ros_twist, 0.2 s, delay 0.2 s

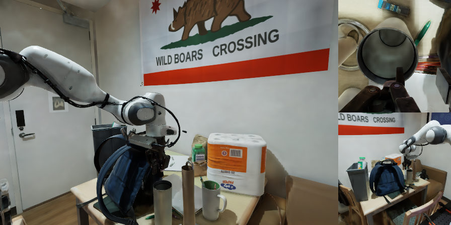R 691 -137 227, -1 -2 -100, 5 100 -2, 40. Camera 220 -627 567, 74 66 -11, 66 -75 -2

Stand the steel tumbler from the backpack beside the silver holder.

twist: {linear: {x: 0.002, y: 0.001, z: 0.044}, angular: {x: -0.01, y: 0.02, z: 0.00}}
gripper: {position: 0.062}
